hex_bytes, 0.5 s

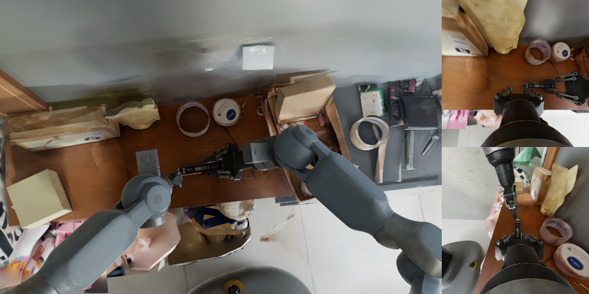R -45 1349 118, -73 68 -10, -14 0 99, 22. L -133 1337 97, 6 97 22, 99 -9 13, 36. Camera 1363, 0 99 13, 100 0 0

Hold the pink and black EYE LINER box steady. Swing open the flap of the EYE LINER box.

800800800800800800CE58017FD808800800800A5C
